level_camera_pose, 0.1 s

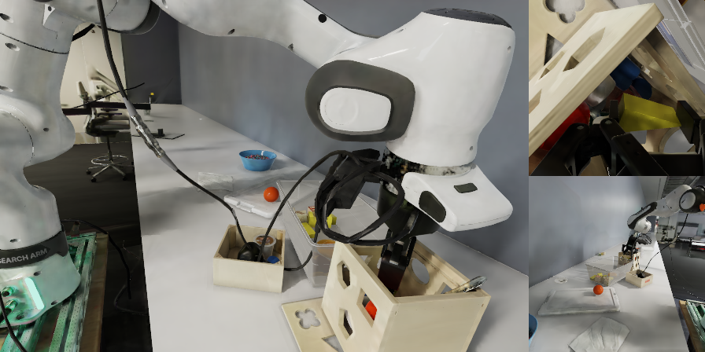R 211 267 341, 12 97 23, 53 -26 81, 57. Camera 374, 2 33 94, 100 -5 0
R553567335512597523553474581057

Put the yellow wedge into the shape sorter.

R553568336514596523550473582071
